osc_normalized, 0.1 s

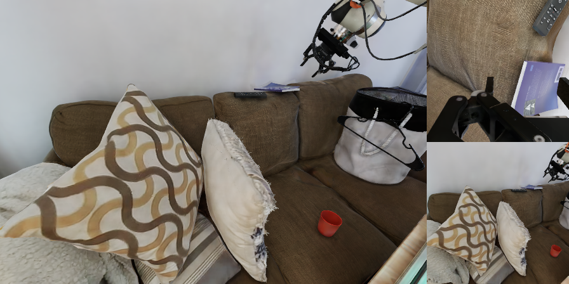R 756 -243 556, 43 16 -89, 87 19 46, 74. Camera 138 671 791, 69 -45 -56, -51 -86 6

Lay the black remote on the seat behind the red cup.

[0.052, 0.057, -0.029, 0.057, -0.012, -0.070, -1.00]
